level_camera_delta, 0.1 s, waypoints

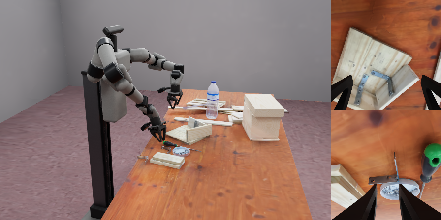R -21 782 1656, 30 93 -21, 56 1 83, 27. L 61 673 1932, 0 100 0, 31 0 95, 89. Camera 847, 0 34 94, 100 0 0

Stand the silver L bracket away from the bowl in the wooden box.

R505508509499483495499 L500500500500500500499
